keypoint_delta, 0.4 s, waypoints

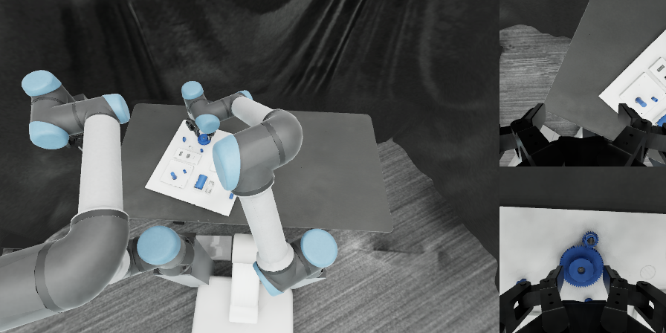R -200 1009 689, 0 100 0, 96 0 -28, 48. L -520 783 493, 0 100 0, 91 0 40, 85. Camera 1056, 1 89 46, 100 -1 0

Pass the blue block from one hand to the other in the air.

R612483381550480585507481596 L500500500500500500500500500
